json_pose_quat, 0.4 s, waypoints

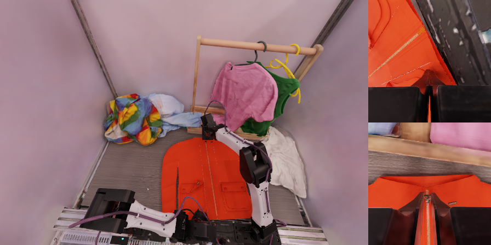R 495 -90 45, 60 4 -80, 7 -100 1, 12. L 53 -72 32, 27 -60 -75, -69 42 -58, 0. Camera -63 31 832, 65 3 -76, 6 -100 1
{"right": {"position": [0.495, -0.090, 0.045], "rotation": [0.006, -0.948, -0.037, -0.315], "gripper": 0.012}, "left": {"position": [0.053, -0.072, 0.032], "rotation": [0.009, 0.408, -0.843, 0.351], "gripper": 0.000}}

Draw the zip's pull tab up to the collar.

{"right": {"position": [0.505, -0.093, 0.043], "rotation": [0.007, -0.944, -0.037, -0.328], "gripper": 0.000}, "left": {"position": [0.046, -0.071, 0.024], "rotation": [0.026, 0.404, -0.849, 0.340]}}
